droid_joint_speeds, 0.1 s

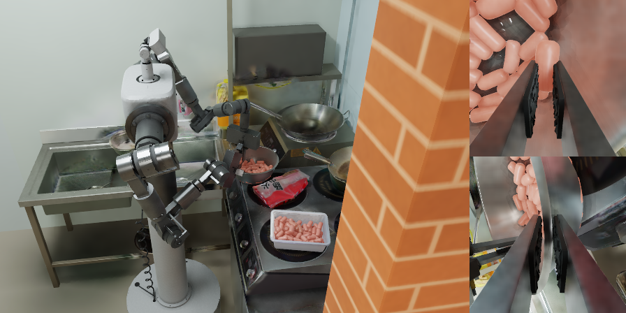R joints 104 -102 -119 -97 13 66 71, 375 92 101, 51 60 -62, -40 -47 -79, 8. L joints -115 -86 144 -110 -27 123 60, 405 247 71, -4 4 -100, -82 57 6, 10. Camera 116 -1552 1328, 11 82 -56, 99 -14 0

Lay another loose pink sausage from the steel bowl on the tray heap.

[0.00, 0.00, 0.00, 0.00, 0.00, 0.00, 0.00, 0.96, -0.01, -0.35, -0.37, -0.13, 0.24, 0.47, -0.98, 0.93]
